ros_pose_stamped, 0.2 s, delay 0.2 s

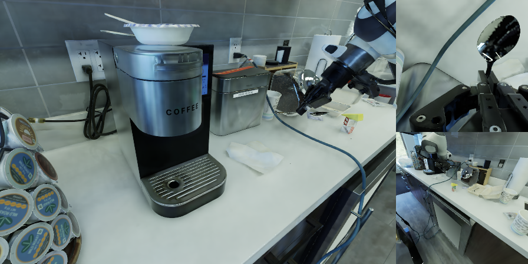R 658 -11 118, 35 38 -85, -73 69 1, 7. Camera 347 617 367, 73 -48 -49, -55 -84 1
pose: {position: {x: 0.6578, y: -0.0110, z: 0.1179}, orientation: {x: -0.380, y: 0.885, z: 0.112, w: 0.245}}
gripper: {position: 0.0074}

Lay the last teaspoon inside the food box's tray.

pose: {position: {x: 0.6393, y: -0.0723, z: 0.1225}, orientation: {x: -0.334, y: 0.902, z: 0.097, w: 0.255}}
gripper: {position: 0.0000}
